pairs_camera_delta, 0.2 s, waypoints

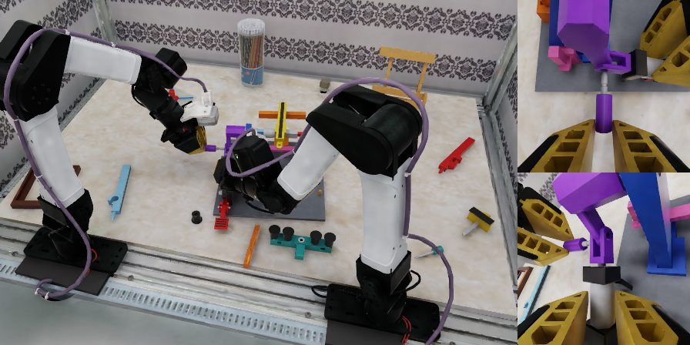R -69 -4 994, -46 -19 86, 83 25 50, 22. L -133 -61 1023, 56 62 55, -8 70 -71, 14. Camera 755, -1 -71 -70

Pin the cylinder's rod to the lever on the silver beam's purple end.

R: grip=-22 | L: position x=-1 y=-1 z=-1 rotation rx=+0.1 ry=-0.2 rz=+0.0 grip=-14
